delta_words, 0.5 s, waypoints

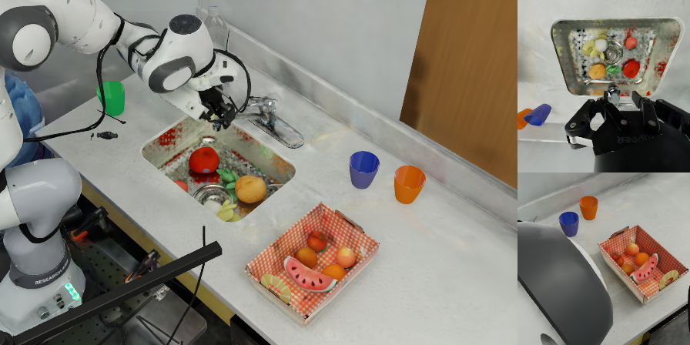R -105 1158 1189, 15 98 14, -74 2 68, 58. Camera 1288, 0 75 66, 100 0 0

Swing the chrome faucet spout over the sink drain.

R left 1 tipaway 0
